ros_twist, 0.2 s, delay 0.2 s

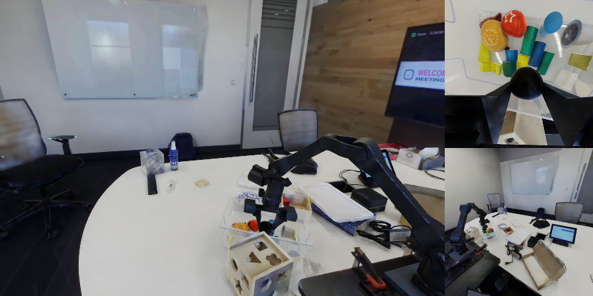R 379 246 112, 0 12 -99, -37 -92 -11, 45. Camera -228 616 671, 89 -28 -35, -28 -96 4

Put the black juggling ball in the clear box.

twist: {linear: {x: -0.008, y: -0.004, z: -0.060}, angular: {x: -0.01, y: 0.00, z: 0.01}}
gripper: {position: 0.039}
